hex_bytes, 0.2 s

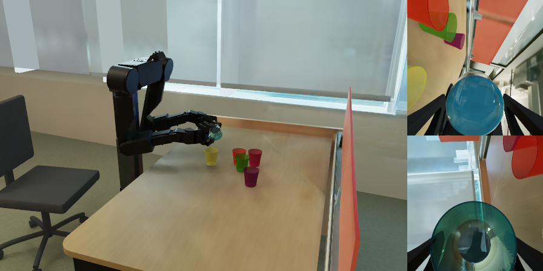R 59 657 1850, 82 8 57, -9 100 0, 75. L 58 657 1890, 49 12 -87, 27 -96 2, 73. Camera 843, 0 34 94, 100 0 0

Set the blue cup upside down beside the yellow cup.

80080080080080080049080E7F080081781380354B
